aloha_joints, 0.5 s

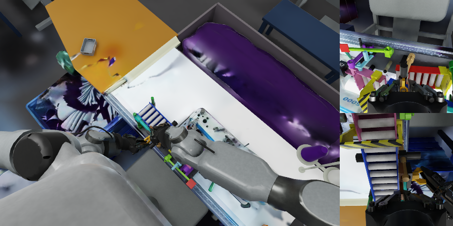R joints 31 75 -89 114 -89 27 -14, 261 205 190, 0 59 -81, -100 -2 -1, 8. L joints 126 -41 -27 -144 120 -17 33, 208 185 147, 55 -24 -80, -4 95 -31, 19. Camera 137 -34 1086, 24 25 -94, 73 -69 0
[2.193, -0.712, -0.470, -2.510, 2.087, -0.293, 0.573, 0.21, 0.539, 1.316, -1.561, 1.987, -1.549, 0.478, -0.242, 0.09]

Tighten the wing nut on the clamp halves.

[2.649, -0.700, -0.907, -2.451, 2.013, -0.093, 0.057, 0.00, 0.539, 1.316, -1.561, 1.987, -1.549, 0.478, -0.242, 0.00]
